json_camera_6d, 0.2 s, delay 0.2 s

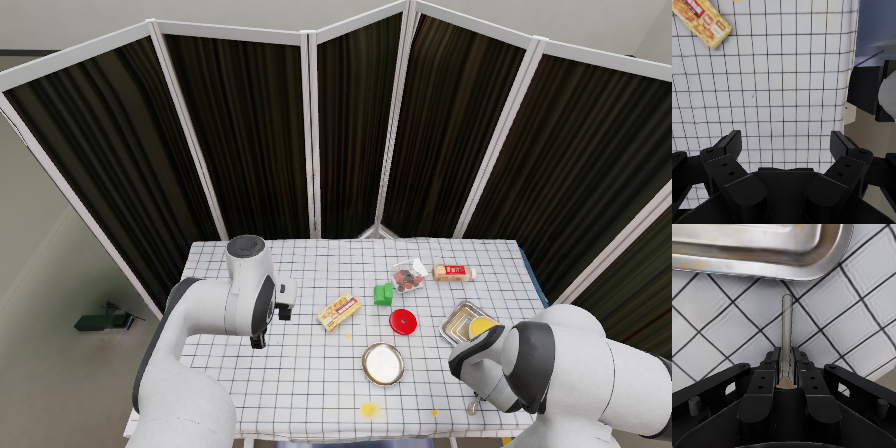R 441 516 1037, -4 70 71, 76 49 -44, 12. L -181 263 868, -5 68 73, -3 73 -68, 85. Camera 1123, 2 -68 -74
{"right": {"position": [0.441, 0.516, 1.037], "rotation": [0.652, -0.524, 0.548, 0.757, 0.486, -0.436], "gripper": 0.012}, "left": {"position": [-0.181, 0.263, 0.868], "rotation": [0.999, 0.052, 0.016, -0.027, 0.729, -0.683], "gripper": 0.085}}

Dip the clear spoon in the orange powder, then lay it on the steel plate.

{"right": {"position": [0.441, 0.515, 1.034], "rotation": [0.657, -0.520, 0.545, 0.753, 0.490, -0.439], "gripper": 0.000}, "left": {"position": [-0.181, 0.263, 0.868], "rotation": [0.999, 0.052, 0.016, -0.027, 0.729, -0.684], "gripper": 0.085}}
